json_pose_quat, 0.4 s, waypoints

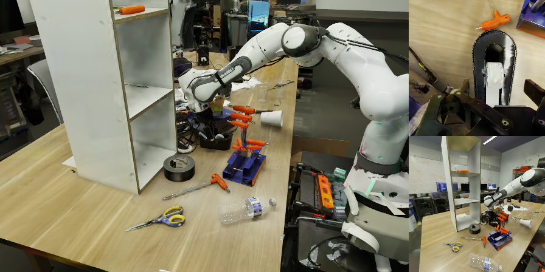R 596 -207 45, -41 -7 -91, -21 98 2, 82. Camera 258 896 726, 29 -82 -50, -94 -34 0
{"arm": {"position": [0.596, -0.207, 0.045], "rotation": [0.214, 0.107, -0.971, 0.012], "gripper": 0.082}}

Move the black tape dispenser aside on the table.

{"arm": {"position": [0.599, -0.210, 0.041], "rotation": [0.210, 0.106, -0.972, 0.019], "gripper": 0.042}}
